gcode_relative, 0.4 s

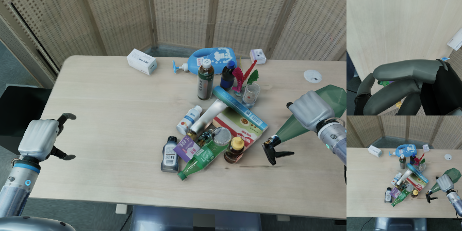R 413 -305 198, 8 -9 -99, 79 61 0, 74, tips -47 78 125, -59 140 132, -60 81 85, -70 68 75, -75 71 47. L 285 386 242, 40 -37 -84, 91 11 39, 99, tips -9 65 137, 0 155 137, 8 93 80, 28 73 79, 49 83 86. Camera 26 26 850, 50 10 -86, 9 -99 -6

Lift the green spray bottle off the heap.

T1 G91 G1 X-6.9 Y-42.5 Z-35.4 A0.1 B-0.2 C-5.7 S51.8
